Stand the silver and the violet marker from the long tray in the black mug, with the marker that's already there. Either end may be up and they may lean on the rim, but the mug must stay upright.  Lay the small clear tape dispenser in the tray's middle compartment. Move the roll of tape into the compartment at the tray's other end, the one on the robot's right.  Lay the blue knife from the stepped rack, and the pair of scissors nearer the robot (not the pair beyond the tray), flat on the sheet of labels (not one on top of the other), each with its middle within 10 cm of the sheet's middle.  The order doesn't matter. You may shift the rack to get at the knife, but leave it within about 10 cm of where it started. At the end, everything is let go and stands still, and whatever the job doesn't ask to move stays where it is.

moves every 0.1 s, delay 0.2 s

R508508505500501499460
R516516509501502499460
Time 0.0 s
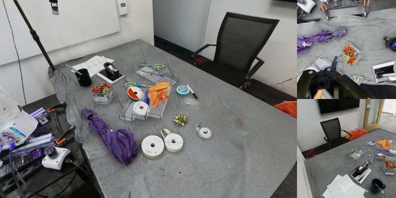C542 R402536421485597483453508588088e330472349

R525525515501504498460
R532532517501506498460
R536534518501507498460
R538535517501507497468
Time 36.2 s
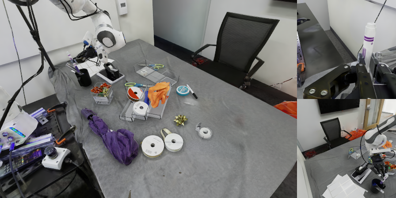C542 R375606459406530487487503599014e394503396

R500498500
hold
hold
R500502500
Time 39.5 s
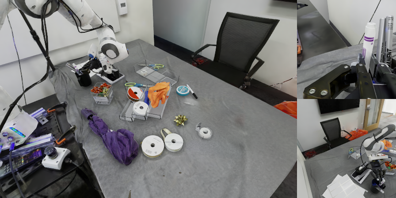C542 R378625458406532487488503599014e399514401

R499496499
R499495499
R499496499
R500497499
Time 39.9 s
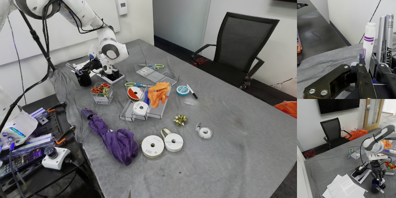C542 R378626458406532487488503599014e399514401

R500498499
hold
hold
R500499500499500500519
R500499500499500500519
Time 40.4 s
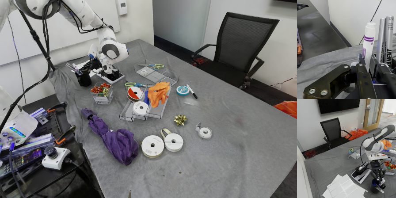C542 R378625458406531487487503599014e399514401

R500499500499500500519
R501499500499500500510
hold
hold
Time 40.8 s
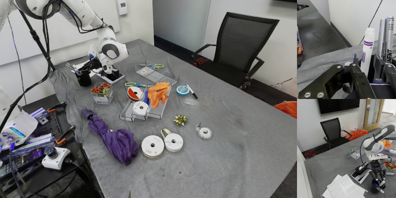C542 R378625457406531486487503599031e399514401

hold
hold
hold
hold
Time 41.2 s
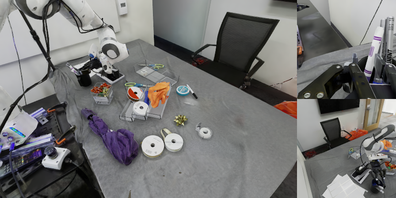C542 R378625457406531486487504599032e399514401

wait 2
R507496501
R515491502
R527480504
R536472505
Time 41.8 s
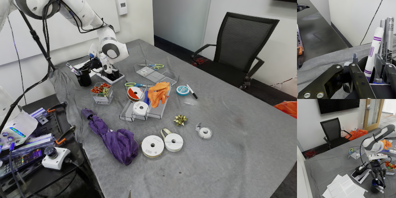C542 R378624457406531486487504599032e399514401

R544463505500502495512
R548457504500503491512
R550456501500504484510
R551455498499505479500
